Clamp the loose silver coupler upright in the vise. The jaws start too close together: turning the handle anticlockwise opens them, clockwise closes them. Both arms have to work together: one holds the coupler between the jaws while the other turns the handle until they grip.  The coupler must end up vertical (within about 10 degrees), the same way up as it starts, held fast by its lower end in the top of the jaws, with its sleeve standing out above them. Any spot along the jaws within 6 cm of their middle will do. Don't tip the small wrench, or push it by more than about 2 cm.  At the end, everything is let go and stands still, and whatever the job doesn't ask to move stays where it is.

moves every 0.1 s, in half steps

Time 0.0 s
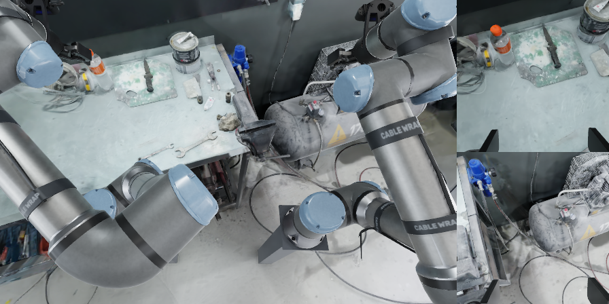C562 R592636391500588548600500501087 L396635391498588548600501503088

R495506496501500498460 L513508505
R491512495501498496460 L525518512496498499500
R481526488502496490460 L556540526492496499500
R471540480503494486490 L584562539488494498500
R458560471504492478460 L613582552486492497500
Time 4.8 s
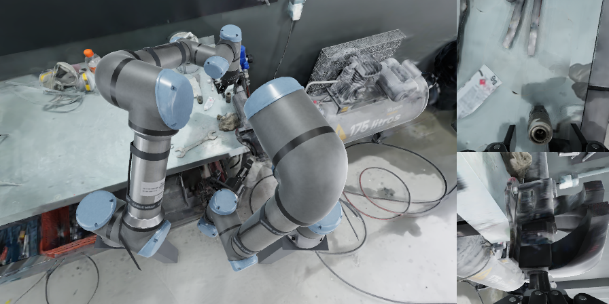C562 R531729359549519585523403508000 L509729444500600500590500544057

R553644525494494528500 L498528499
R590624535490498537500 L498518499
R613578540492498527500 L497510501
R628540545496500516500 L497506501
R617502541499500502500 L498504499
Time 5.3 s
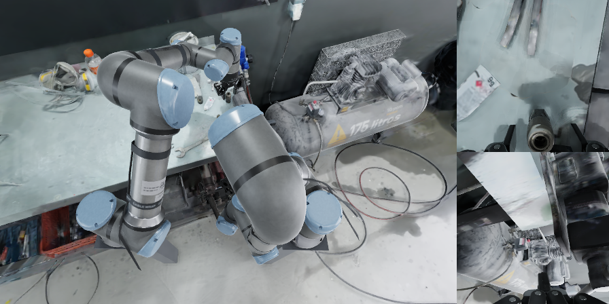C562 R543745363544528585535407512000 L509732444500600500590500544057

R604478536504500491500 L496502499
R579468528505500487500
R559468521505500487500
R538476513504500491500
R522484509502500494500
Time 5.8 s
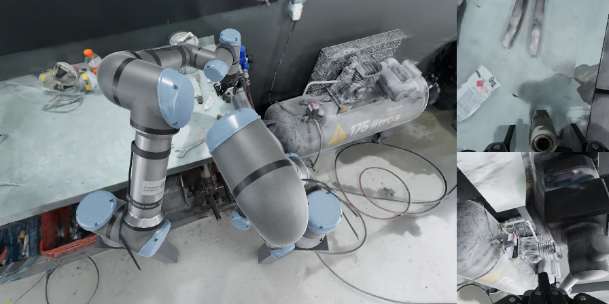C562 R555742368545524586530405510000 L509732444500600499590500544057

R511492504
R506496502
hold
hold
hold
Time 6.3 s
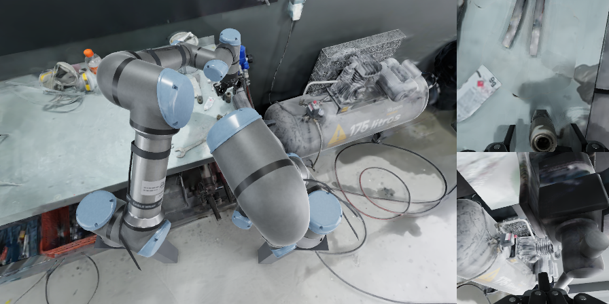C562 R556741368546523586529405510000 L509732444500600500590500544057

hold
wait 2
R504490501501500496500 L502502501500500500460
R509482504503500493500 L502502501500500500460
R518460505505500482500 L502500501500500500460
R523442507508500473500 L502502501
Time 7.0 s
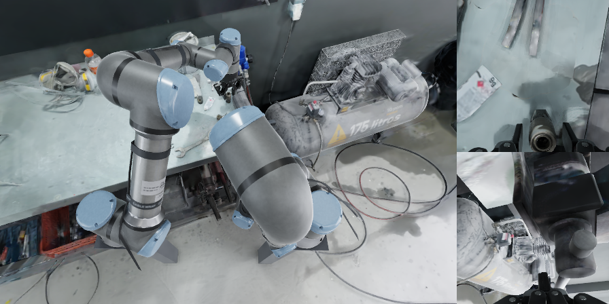C562 R557739368546521586526404509000 L509732444500600500590500544036

R516412504513500462500 L500502500500500500460
R504388500517500451500 L500502500500500500473
R468372488519500445500 L500496500500500500474
R435362475520500443500 L500490500500500500474
R393390461515500455500 L500476500500500500474
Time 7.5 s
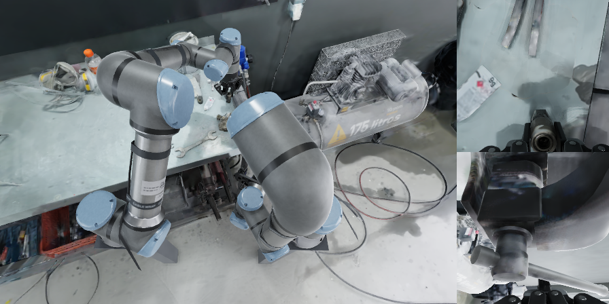C562 R556723367549502587502400501000 L509732444500600500590500544027

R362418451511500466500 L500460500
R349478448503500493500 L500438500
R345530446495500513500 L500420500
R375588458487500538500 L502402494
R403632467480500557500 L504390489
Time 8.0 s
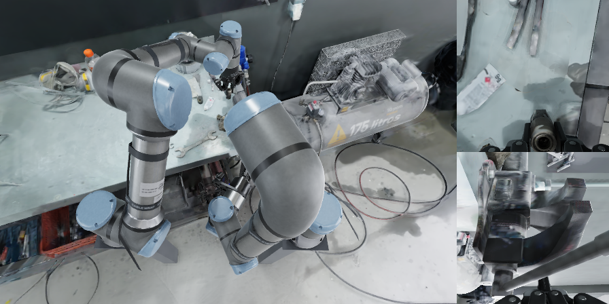C562 R535721360549500587500400500000 L509723444500600499590500544026

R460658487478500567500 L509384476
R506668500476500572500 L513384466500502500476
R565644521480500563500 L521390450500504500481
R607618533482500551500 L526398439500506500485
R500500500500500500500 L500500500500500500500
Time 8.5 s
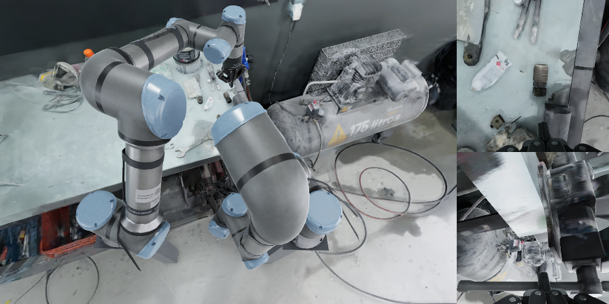C562 R537743360545525586532406511000 L511707438500600499590500543000

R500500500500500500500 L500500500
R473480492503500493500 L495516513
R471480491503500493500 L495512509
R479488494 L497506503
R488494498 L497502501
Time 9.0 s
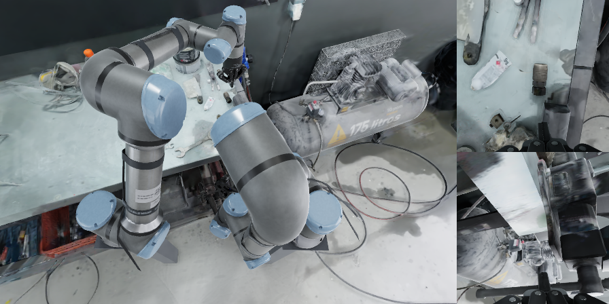C562 R536742360545524586530405510000 L511708439500600499590500544000

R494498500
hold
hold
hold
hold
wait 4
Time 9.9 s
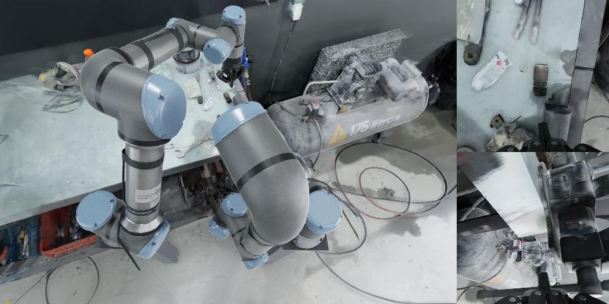C562 R536742360545524586530405510000 L511709439500600499590500544000

R504514500498500506500 L499502502498502499540
R508526501495500513500 L499504504496502499540
R522532504494500515500 L496512509489502496540
R533532509494500515500 L497518514484502492540
R546526514496500511500 L494526521476504489540
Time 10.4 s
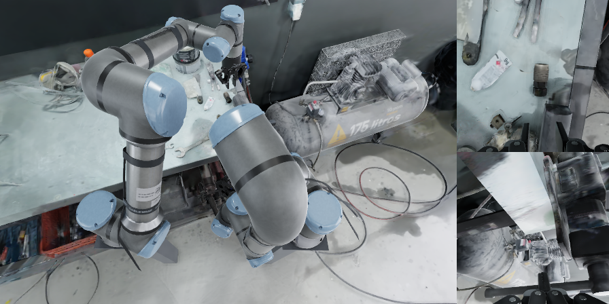C562 R538745361544528585535407512000 L511710440502600496590500543035

R557520518496500509500 L492534527471504487527
R576506525499500502500 L490540531465504484516
R594492530501500496500 L489546534460504482516
R607456535507500481500 L488548536459504480506
R615424536511500466500 L487550538457506479500
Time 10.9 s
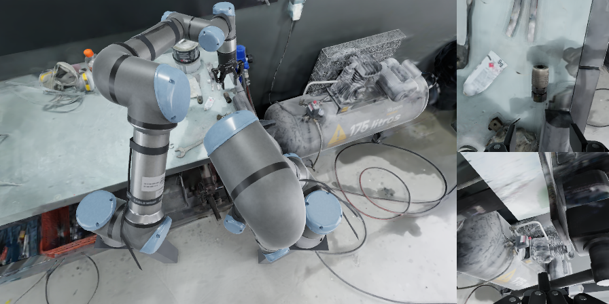C562 R549745364544528585535407512000 L509716444509597478591501541057

R592382529518500449500 L487552538457506479500
R567350522523500436500 L487552538457506479500
R514338503524500432500 L490556532459504480500
R468334488525500430500 L490560526462504483500
R415364469520500443500 L493564519469502486500
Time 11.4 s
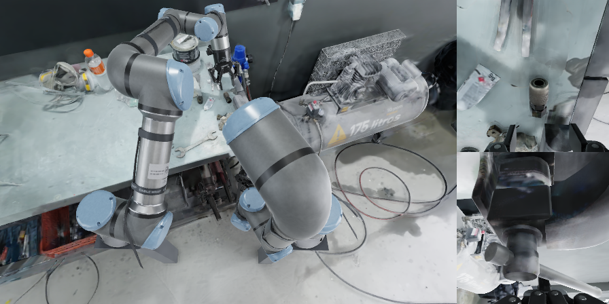C562 R557725366549504587505400502000 L508724449518588457592500539057

R377394457515500456500 L496566511475502488500
R357452449505500482500 L499564504482502491500
R346502444499500504500 L503562499488502493500
R366552452491500522500 L503554497491502496500
R390586462487500538500 L504548495493502497500
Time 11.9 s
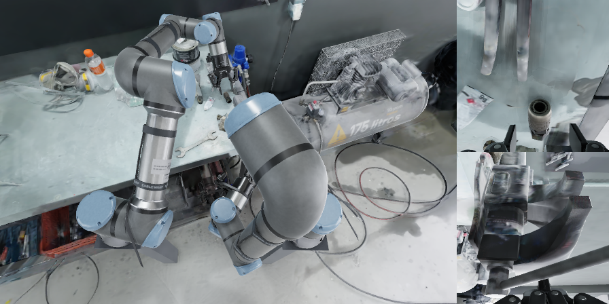C562 R537719359549498587497400499000 L507733450521583448593499538057

R425598473486500542500 L501538496
R453602484485500544500 L501530496
R476584491488500536500 L501520498
R489566496491500529500 L500512500
R498542499495500519500 L500508500
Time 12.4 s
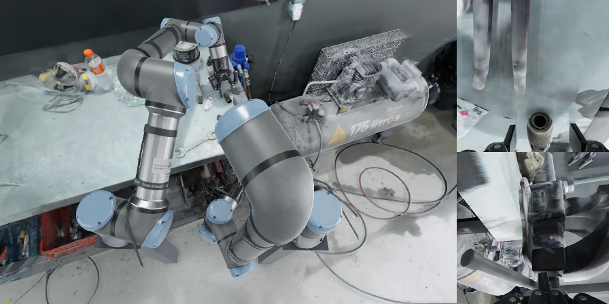C562 R530733357548513587517402506000 L508737449522582447593500537057

R500526500496500511500 L500506500
R500514500498500506500
R500506500
hold
hold
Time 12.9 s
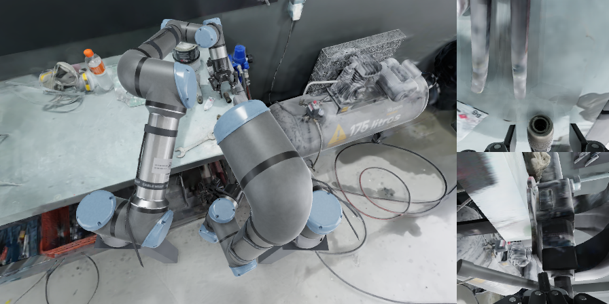C562 R530735357547516587520402507000 L508738449522582447593500537057

hold
hold
L497498501500498500460
L497498501500496500460
L497498501500496500460
hold
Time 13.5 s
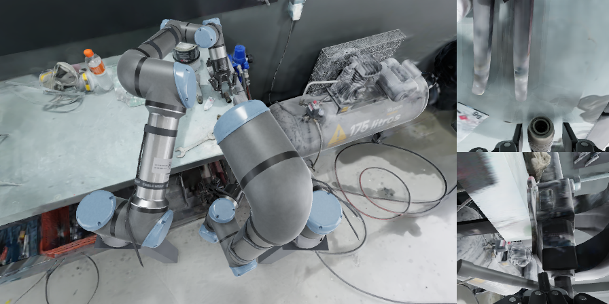C562 R530735357547516587520402507000 L507738449522582447592500538035

L498496499500498500460
L498496499500500500473
L498488499503500499475
L496482499504502500475
L493460497510502502475
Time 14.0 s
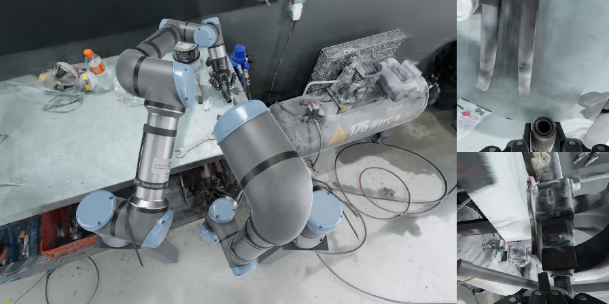C562 R530735357547516587520402507000 L507736449523582448592499539026

L489442496516504502490
L481422493524506505490
L476406491532508506490
L469414481544510508490
L461426474554512510490
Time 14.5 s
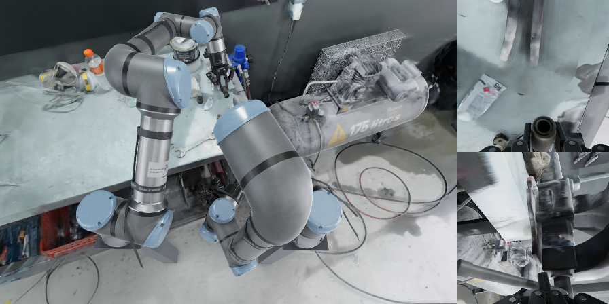C562 R530735357547516587520402507000 L504725448519589459593496536026

L452450464566514513490
L446470456573516516490
L442484452580518516490
L439492446582518517490
L437496446582518517490
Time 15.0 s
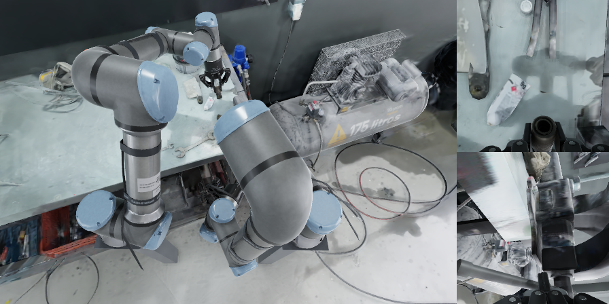C562 R530735357547516587520402507000 L496720442511599494596491526026

L437496446583518517490
L437496446583518517490
L436496443583518517490
L436494443583520517490
L436492443583520517490
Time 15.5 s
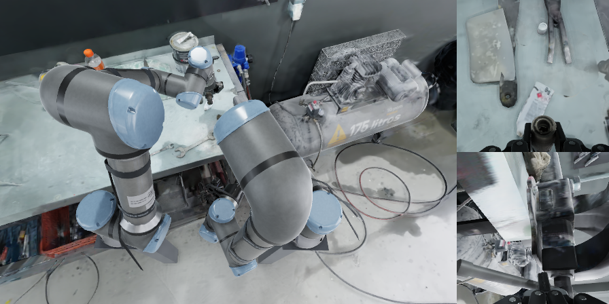C562 R530735357547516587520402507000 L487720435504595532599491514026

L436492443583518517490
L437490441583518517490
L444498446576516514490
L449508450570514514490
L460524459556512511490
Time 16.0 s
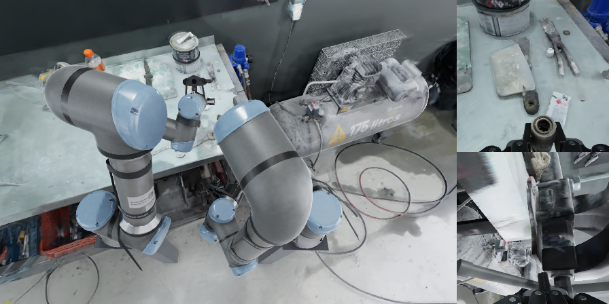C562 R530735357547516587520402507000 L478720427502571570600496501026

L471538469543510510490
L480548479529508507490
L488554487521504506490
L494550493514504503490
L497542497507502503490
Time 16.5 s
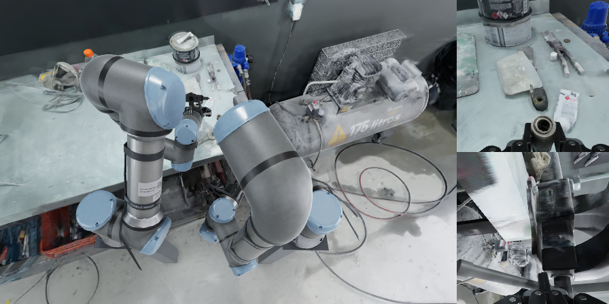C562 R530735357547516587520402507000 L475726424503559581600500497026

L499532497
L501522498
L501514498
L500510500
L502506501
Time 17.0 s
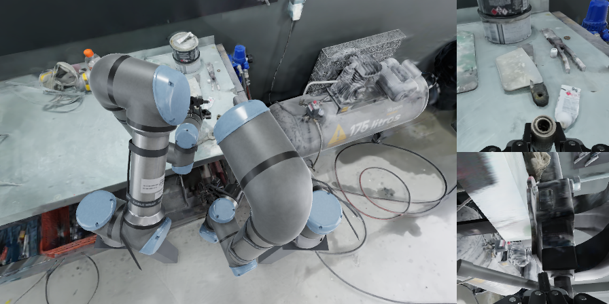C562 R530735357547516587520402507000 L474728424503558582600500497026

L502506501
L502504501
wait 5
L498502499
L498504499
L498506499
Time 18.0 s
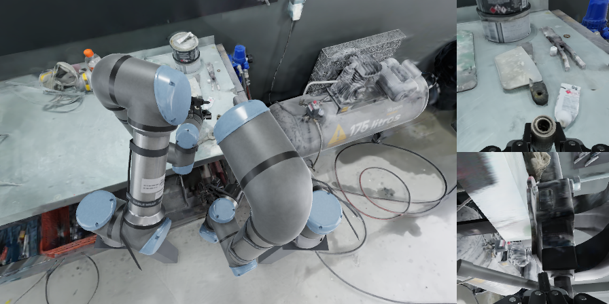C562 R530735357547516587520402507000 L475729424503558582600501496026

L500504500
L500506500
L500506500
L500506500
L500506500
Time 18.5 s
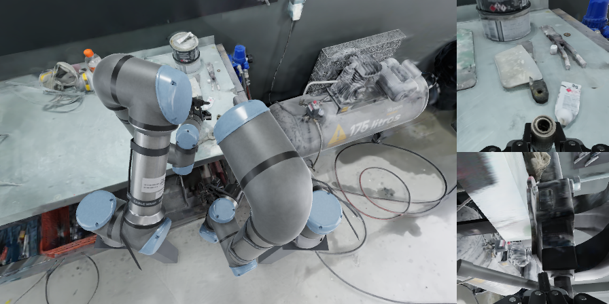C562 R530735357547516587520402507000 L475730424503558581600501496026

L500506500
L500508500
L500506500
L500506500
L500500500
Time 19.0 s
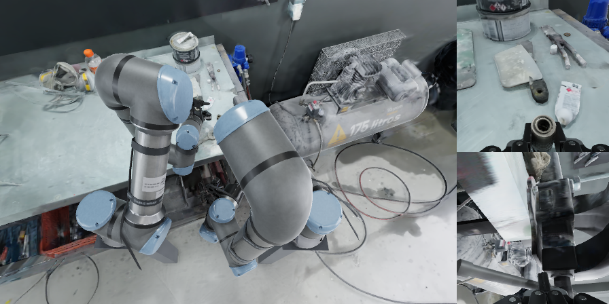C562 R530735357547516587520402507000 L475731424503557582600500497026

hold
L500498500
L500496500
L498494499
L500494500
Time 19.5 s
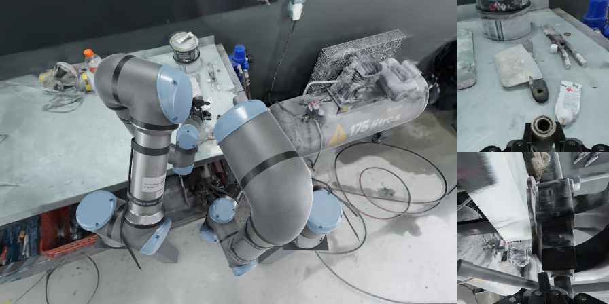C562 R530735357547516587520402507000 L475731424502558581600501497026

L500494500
L498496499
hold
hold
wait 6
L502500501500500500531
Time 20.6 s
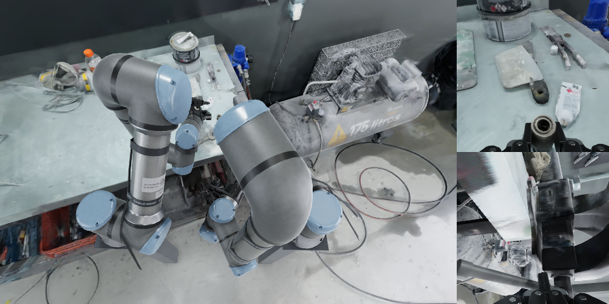C562 R530735357547516587520402507000 L474730424503558582600500497026

L502500501500500500531
L502500501500500500531
L502500501500500500531
L502500501500500500524
L500500500500500500508
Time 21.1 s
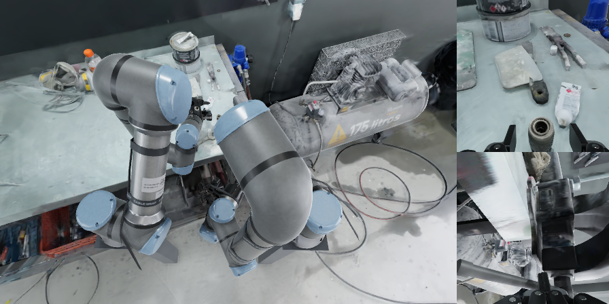C562 R530735357547516587520402507000 L475730424503558582600500496057

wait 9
L500500500496500500500
L500502500489500500500
L501502498474500501500
L501504498459500501500
L501504498444500502500
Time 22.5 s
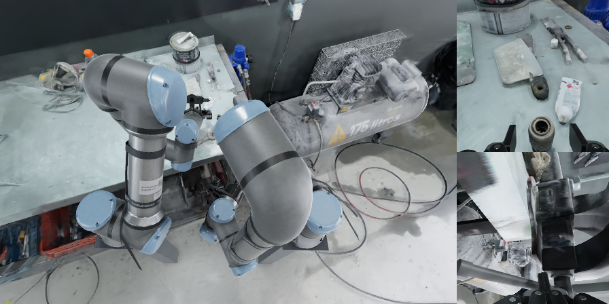C562 R530735357547516587520402507000 L475731424502565576600500496057

L501502498433500502500
L500502496426498502500
L498500495423498500500
L498498493422498502500
L498498493420498501500
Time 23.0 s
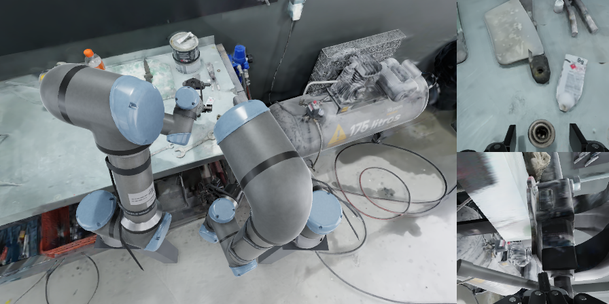C562 R530735357547516587520402507000 L475732424501589546600500497057

L498496493425498501500
L498496493426498502500
L500494494437500501500
L500494496444500500500
L500498496457500500500
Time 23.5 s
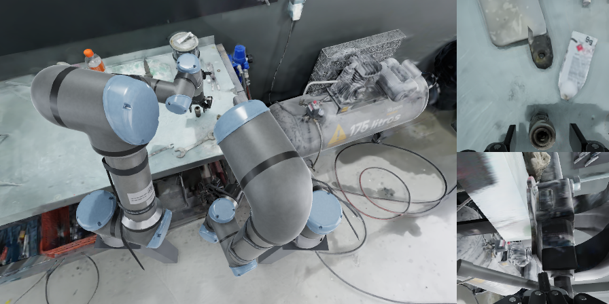C562 R530735357547516587520402507000 L474731423501599514600500497057

L501500498468500500500
L500500500478500500500
L500502500487500499500
L499502502494500500500
hold
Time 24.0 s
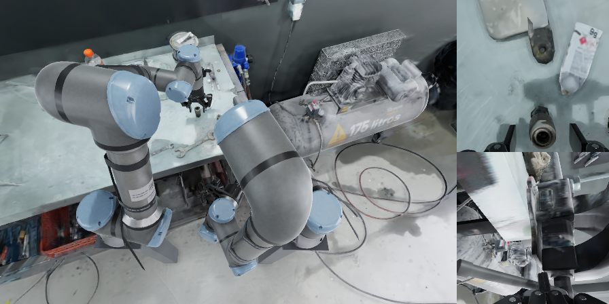C562 R530735357547516587520402507000 L474731422501600501600499498057

hold
hold
hold
hold
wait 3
R504512501499500504500 L502500501500500500460
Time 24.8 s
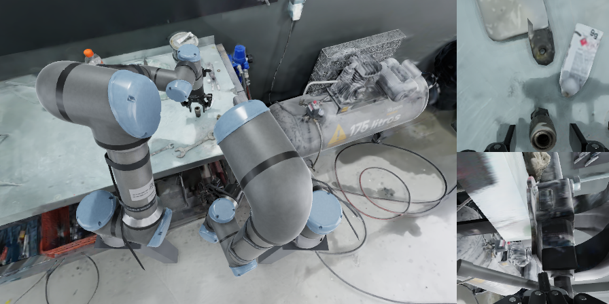C562 R530735357547516587520402507000 L474731423501600500600499497057

R507522503496500509500 L502500501500500500460
R521542506495500518500 L502500501500500500460
R534558511492500525500
R563568520490500531500 L502500501500500500460
R588572528490500532500 L500500500500500500473
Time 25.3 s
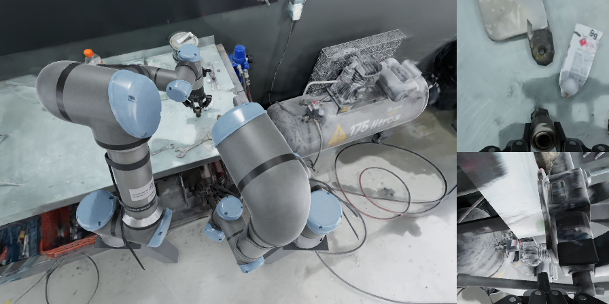C562 R534742358545523586530405510000 L474731423501600500600499497026

R618546539492500521500 L500488500500500500474
R641520546496500509500 L500478500500500500474
R643466547505500487500 L500452500500500500474
R639422545510500468500 L500428500
R601378533518500449500 L506398496500498500490
